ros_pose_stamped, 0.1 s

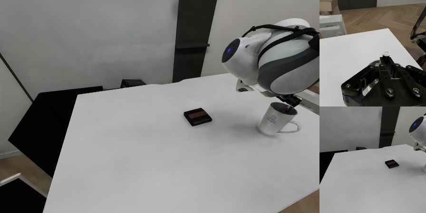R 463 -213 158, -32 -80 -51, -93 35 3, 14. Camera 284 389 427, 73 -30 -61, -37 -93 2
pose: {position: {x: 0.4626, y: -0.2133, z: 0.1585}, orientation: {x: 0.500, y: -0.710, z: 0.270, w: 0.416}}
gripper: {position: 0.0145}

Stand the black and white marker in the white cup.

pose: {position: {x: 0.4693, y: -0.2125, z: 0.1482}, orientation: {x: 0.490, y: -0.714, z: 0.281, w: 0.414}}
gripper: {position: 0.0000}
